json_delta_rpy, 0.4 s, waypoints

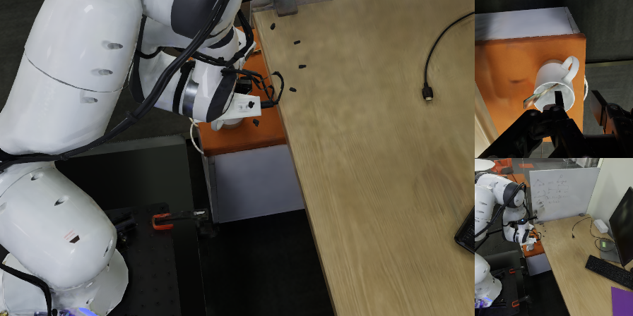R 409 -291 13, 23 -5 -97, 6 100 -4, 36. Camera -329 -210 1121, 47 -7 -88, -16 -99 0

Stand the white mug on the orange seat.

{"done": true}
